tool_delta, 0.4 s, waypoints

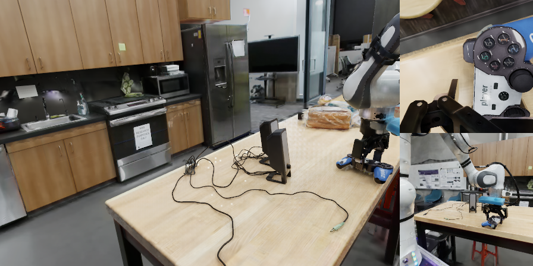R 520 390 741, 0 100 0, -89 0 -45, 88. Camera 413, -2 30 95, 100 8 0

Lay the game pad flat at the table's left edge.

R500500500500500500460
